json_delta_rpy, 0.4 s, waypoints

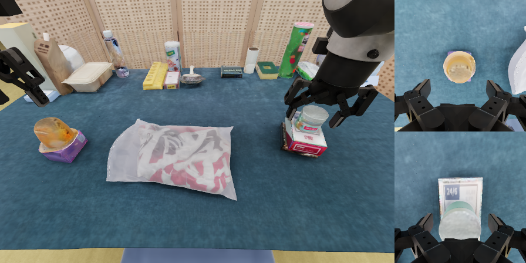R 394 -285 80, 0 0 -100, -33 -94 0, 85. L 382 340 161, 0 0 -100, -12 -99 -1, 85. Camera 113 -12 337, 70 0 -71, -1 -100 -2

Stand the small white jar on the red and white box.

{"right": {"position": {"x": -0.2, "y": 0.0, "z": 43.2}, "rotation": {"roll": 0.2, "pitch": 0.0, "yaw": 0.3}}, "left": {"position": {"x": -0.2, "y": -0.3, "z": 0.1}}}
